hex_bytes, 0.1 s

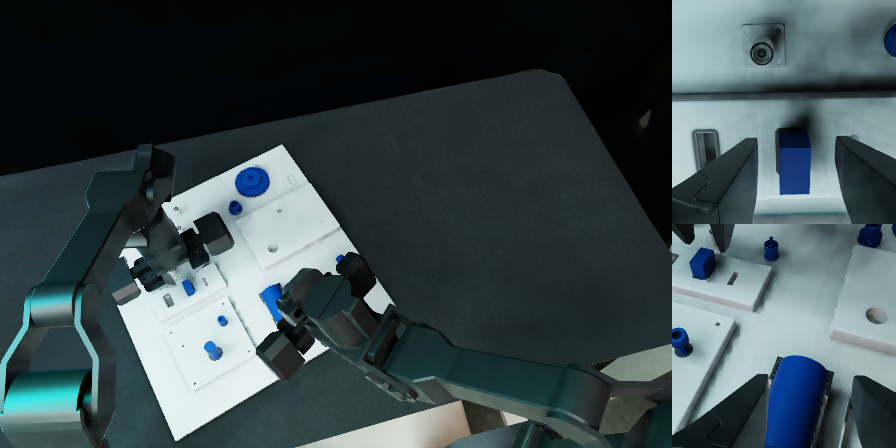R -76 703 266, -62 55 56, 67 -1 75, 30. L -255 761 324, 0 100 -1, 85 0 52, 28. Camera 807, -1 88 48, 100 2 0

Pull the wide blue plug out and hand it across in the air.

800800800800800800A6E8047FB82A800800800ABA
